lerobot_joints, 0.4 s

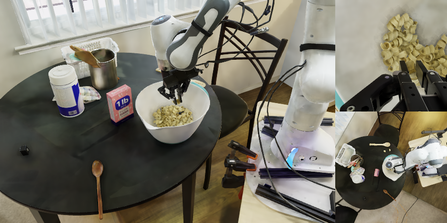R joints -3 9 -4 -140 -9 141 47, 443 -71 134, -16 -9 -98, 70 69 -18, 18. Camera 185 801 839, 25 -72 -64, -95 -32 0
{"j1.pos": -3.4, "j2.pos": 9.2, "j3.pos": -3.6, "j4.pos": -139.8, "j5.pos": -8.6, "j6.pos": 141.5, "j7.pos": 47.2, "grip.pos": 21}

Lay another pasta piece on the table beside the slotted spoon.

{"j1.pos": -10.2, "j2.pos": 9.4, "j3.pos": -6.3, "j4.pos": -123.6, "j5.pos": 0.5, "j6.pos": 127.6, "j7.pos": 16.1, "grip.pos": 20}
